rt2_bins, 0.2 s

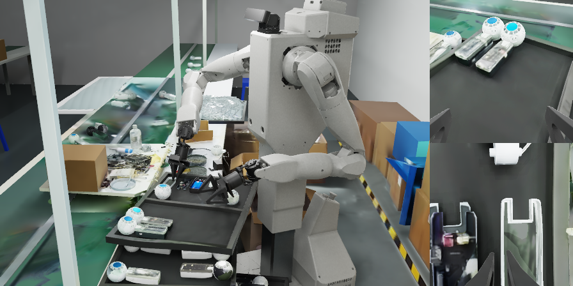R 481 -78 97, 34 27 -90, 81 -56 14, 12. L 455 241 163, 93 -2 -36, -3 -100 -1, 89. Camera 936 1632 907, -33 -88 -34, -94 35 0

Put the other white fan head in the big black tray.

0 126 128 127 128 129 128 220 128 128 128 128 128 128 2
